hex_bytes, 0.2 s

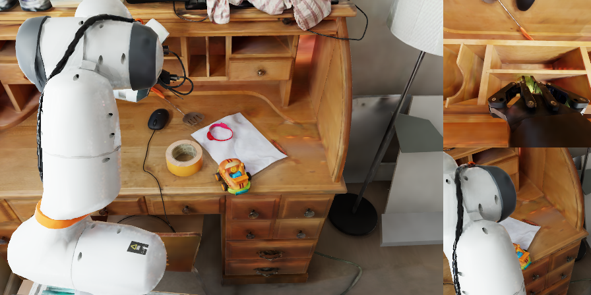R -229 694 1072, -3 56 83, -100 0 -3, 16. Camera 957, 0 73 68, 100 0 0

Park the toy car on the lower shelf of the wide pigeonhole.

87D80072280182A802CC0
